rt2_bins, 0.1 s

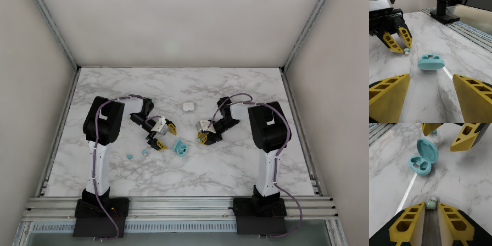R 297 -88 13, -21 72 -66, 96 28 -1, 24. L 275 50 44, -45 -78 -44, -87 50 1, 76. Camera -164 1 956, 50 -1 -86, -1 -100 1

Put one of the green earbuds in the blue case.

0 128 128 128 128 128 128 207 128 128 128 128 128 128 47
